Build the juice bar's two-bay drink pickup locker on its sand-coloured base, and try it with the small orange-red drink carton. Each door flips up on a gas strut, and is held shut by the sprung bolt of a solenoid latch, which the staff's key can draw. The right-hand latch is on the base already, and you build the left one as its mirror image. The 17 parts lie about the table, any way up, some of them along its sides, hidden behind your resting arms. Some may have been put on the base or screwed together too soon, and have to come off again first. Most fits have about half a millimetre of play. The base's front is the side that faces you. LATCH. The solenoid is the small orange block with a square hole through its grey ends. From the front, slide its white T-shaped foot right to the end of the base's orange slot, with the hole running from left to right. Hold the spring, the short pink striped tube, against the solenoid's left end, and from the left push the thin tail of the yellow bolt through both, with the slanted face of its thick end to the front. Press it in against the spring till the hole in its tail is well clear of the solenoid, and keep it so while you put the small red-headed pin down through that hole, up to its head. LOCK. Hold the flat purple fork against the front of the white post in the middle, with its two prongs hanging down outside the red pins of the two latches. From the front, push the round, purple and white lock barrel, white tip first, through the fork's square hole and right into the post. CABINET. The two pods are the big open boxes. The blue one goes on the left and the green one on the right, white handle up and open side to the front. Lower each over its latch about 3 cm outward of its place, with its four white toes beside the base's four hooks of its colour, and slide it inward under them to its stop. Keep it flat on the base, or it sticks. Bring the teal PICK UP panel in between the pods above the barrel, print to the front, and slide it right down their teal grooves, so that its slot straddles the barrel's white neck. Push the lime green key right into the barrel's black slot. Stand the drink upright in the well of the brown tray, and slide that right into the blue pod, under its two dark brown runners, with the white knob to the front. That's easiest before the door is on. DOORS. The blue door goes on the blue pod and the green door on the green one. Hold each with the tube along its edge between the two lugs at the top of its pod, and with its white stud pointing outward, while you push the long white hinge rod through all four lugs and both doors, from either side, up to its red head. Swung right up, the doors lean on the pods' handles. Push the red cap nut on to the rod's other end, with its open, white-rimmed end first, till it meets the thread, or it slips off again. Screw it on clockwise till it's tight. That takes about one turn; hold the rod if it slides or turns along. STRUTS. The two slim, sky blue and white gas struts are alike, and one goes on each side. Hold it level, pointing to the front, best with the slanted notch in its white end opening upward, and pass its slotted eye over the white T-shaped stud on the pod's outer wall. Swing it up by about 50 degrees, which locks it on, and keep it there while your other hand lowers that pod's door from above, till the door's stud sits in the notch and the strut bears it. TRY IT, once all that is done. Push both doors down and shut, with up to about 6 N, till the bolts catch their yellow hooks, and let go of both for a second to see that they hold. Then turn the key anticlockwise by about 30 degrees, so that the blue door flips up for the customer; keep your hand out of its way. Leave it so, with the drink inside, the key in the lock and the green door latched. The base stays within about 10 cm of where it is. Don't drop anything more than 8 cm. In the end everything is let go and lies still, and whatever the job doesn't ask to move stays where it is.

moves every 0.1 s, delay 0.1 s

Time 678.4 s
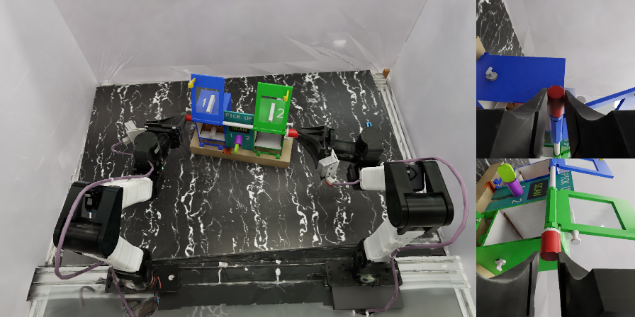C559 R538694383402500521506404528023 L455694403511510599503401510017

R496498501469500507490 L503500497503502499490
R497498501469500507490 L504500497503502499490
R497498501470499507490 L504500497503502499490
R497498501470499507490 L504501497503502499490
R497498501470499507490 L504500497503502499490
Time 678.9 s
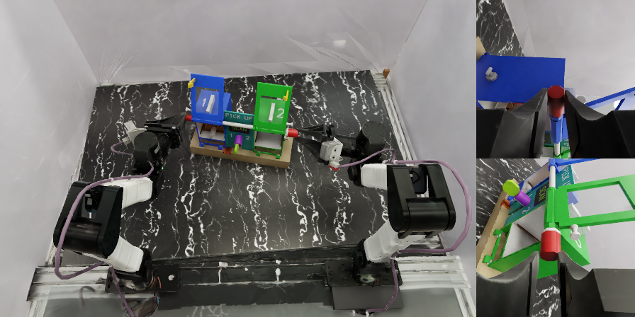C559 R537693383402500521512420558023 L454694403511510599502401510017

R497498501470500507490 L504500497503502499490
R497498501470500507490 L504500497503502499490
R497498501471500507490 L504500497503502499490
R497498502471500507490 L504500497503502499490
R497498502471499507490 L504500497503502499490
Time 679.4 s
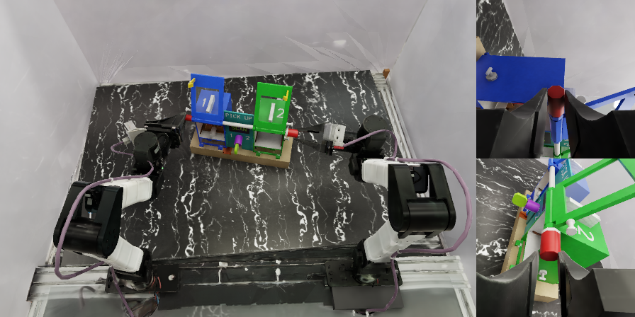C559 R537693384402500521518445582023 L454694403511510599502401510017

R497498502472499507490 L504500497503502499490
R497498502472499507490 L504500497503502499490
R497498502473499507490 L504500497503502499490
R498498502473499507490 L504500497503502499490
R498498502473499507490 L504500497503502499490
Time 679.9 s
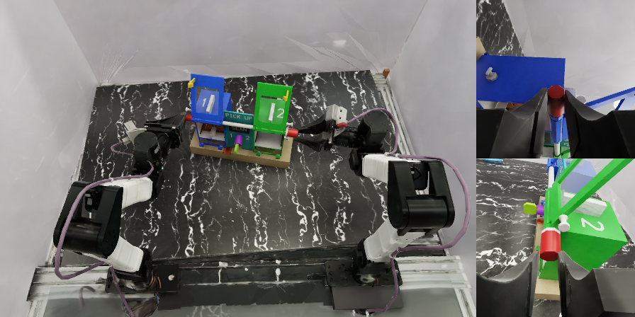C559 R537693384402500522521478595023 L454694403511510599502401510017

R498498502473499506490 L504500497503502499490
R498498503473499506490 L504500497503502499490
R498499503473499506490 L504500497503502499490
R498499502474499507490 L504500497503502499490
R498499502474500507490 L504500497503502499490
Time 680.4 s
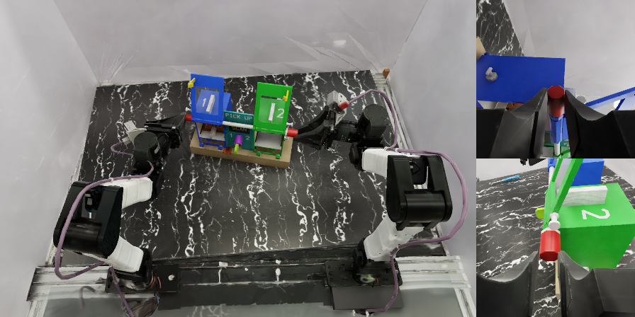C559 R537693385402501521521512597023 L454694403511510599502401510017

R498499503474500507490 L504500497503502499490
R498499503475500507490 L504500497503502499490
R498499504475500506490 L504500497503502499490
R498499504475500506490 L504500497503502499490
R498499504475500506490 L504500497503502499490
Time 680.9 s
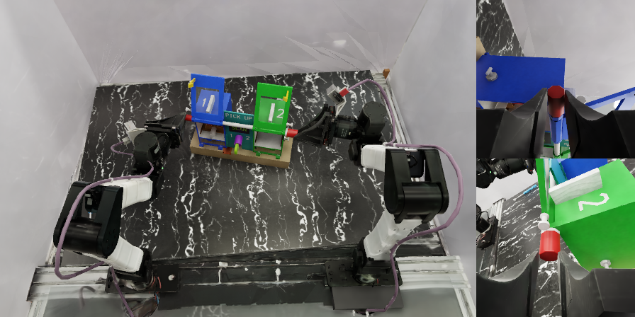C559 R537693385402500520518545588023 L454694403511510599503401510017

R498499504474501507490 L504500497503502499490
R498499504474501507490 L504501497503502499490
R498500504474501507490 L504500497503502499490
R498499504475501506490 L504500497503502499490
R498500504475501506490 L504501497503502499490
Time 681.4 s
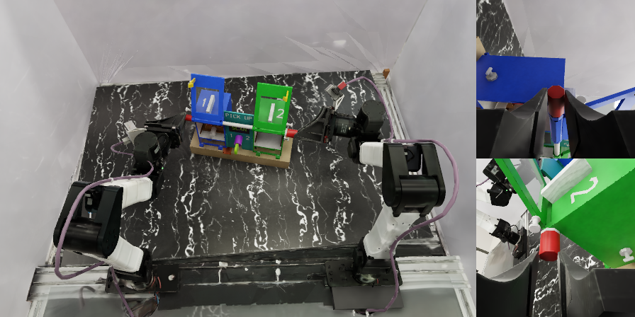C559 R537693385402500520514573567023 L454694403511510599503401510017

R498500504475501506490 L504500497503502499490
R498500504474501507490 L504500497503502499490
R498500504474501507490 L504500497503502499490
R498500504475501506490 L504500497503502499490
R499500504475501506490 L504500497503502499490
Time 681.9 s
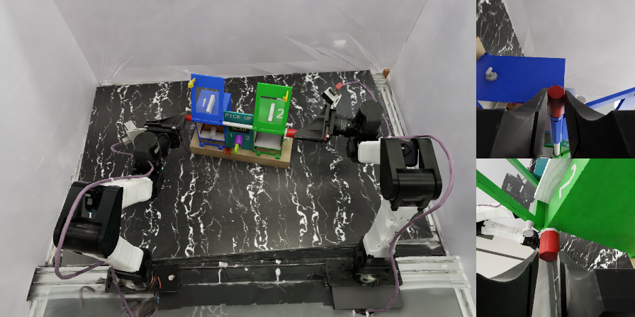C559 R537694385402500520508591540023 L454694403511510599503400510017

R498500504475501506490 L504500497503502499490
R498501504474501506490 L504500497503502499490
R498501504475502506490 L504501497503502499490
R498501504475502506490 L504501497503502499490
R498501504474502507490 L504500497503502499490
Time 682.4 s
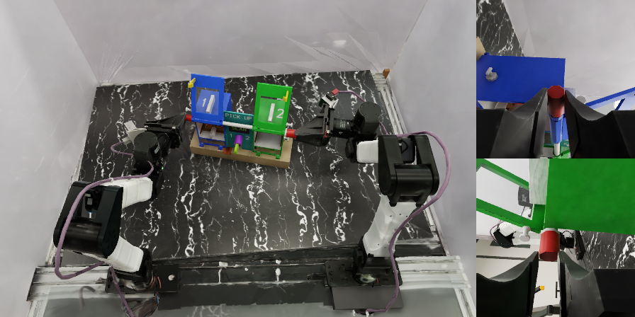C559 R537694385402501519502600508023 L454694403511510599503400510017

R497502503474502507490 L504500497503502499490
R496502503473502507490 L504500497503502499490
R496502502479502505490 L504500497503502499490
R496502502485502504490 L504501497503502499490
R497502502490503502490 L504500497503502499490
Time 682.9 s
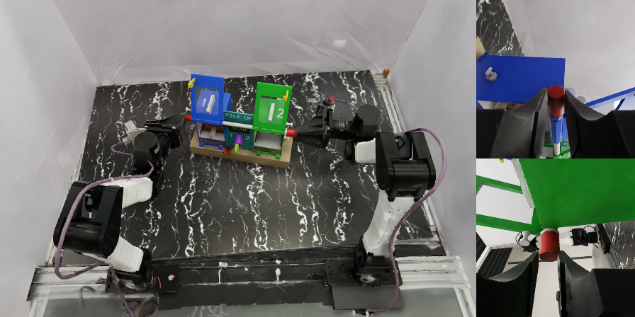C559 R537694386402500518497599484023 L454694403511510599502400510017

R496502502492503502490 L504500497503502500490
R496502502493503502490 L504500497503502500490
R497502502493503502490 L504500497503502500490
R496502502494503501490 L504500497503502500490
R496502502494503501490 L504500497503502500490
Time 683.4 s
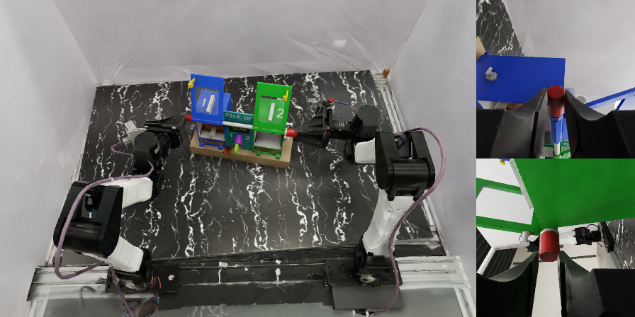C559 R537694386402500518497598481023 L454694403511510599502400510017

R496502502494503501490 L504500497503502500490
R497502502494503501490 L504500497503502499490
R497502502494503501490 L504500497503502500490
R496502502494503501490 L504500497503502500490
R496502502494503501490 L504500497503502500490
R499502502496502501490 L504500497503502500490
R501502502497501501490 L504500497503502500490
R503502502499500500490 L504500497503502499490
R504502502500498500490 L504500497503502500490
R504502502500498500516 L504500497503502500490
R504502501500499500516 L504500497503502500490
R504502501500500500515 L503500497503502499490
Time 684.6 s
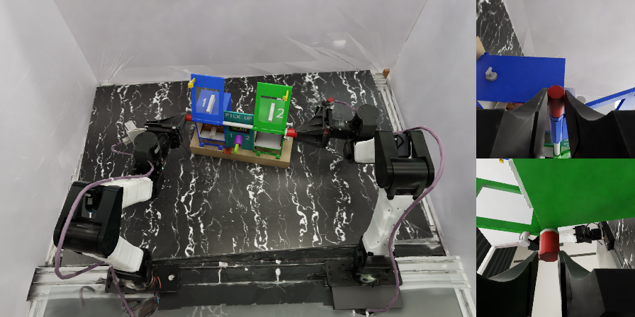C559 R537694386401500516497598480030 L455694403512510599502400510017

R504501500 L503500497503502499490
R504501500 L503500497503502499490
R505501500 L503500497503502499490
R504501500 L503500497503502499490
R504501500 L503500497503502499490
R503501500 L503500497503502499490
R502501499 L503500497503502499490
R502501499 L503500497503502499490
R503500499501503500500 L503500497503502499490
R504500499501506499500 L503500497503502499490
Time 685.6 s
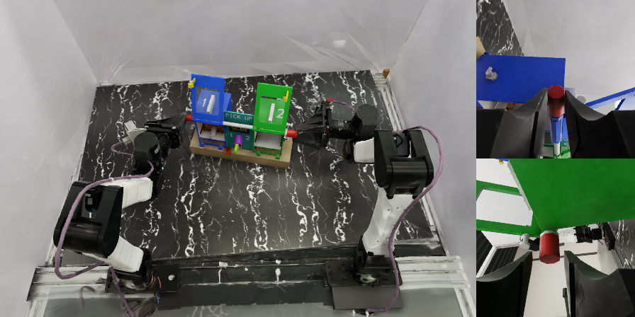C559 R537695386401500516497598480038 L455694403512510599503400509017

R505501499500509499500 L503500497503502499490
R505501498499512498500 L503500497503502499490
R505498498500513498500 L503500497503502499490
R505496499501514497500 L503500497503502499490
R506497500501514497500 L503500497503502499490
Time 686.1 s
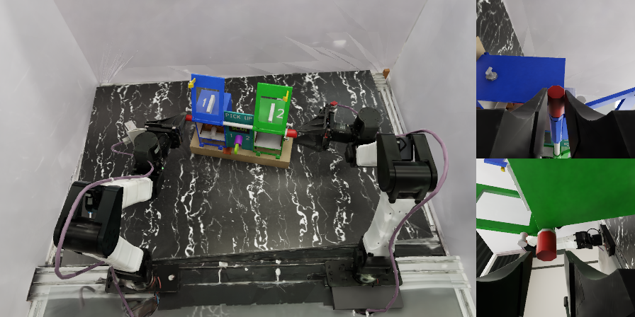C559 R538695386403501525496598480038 L455694403512510599503400509017

R506500500500515497500 L503500497503502499490
R506501500499515497500 L503500497503502499490
R506501500499515497500 L503500497503502499490
R506500500500514497500 L503500497503502499490
R507500500500514497500 L503500497503502499490
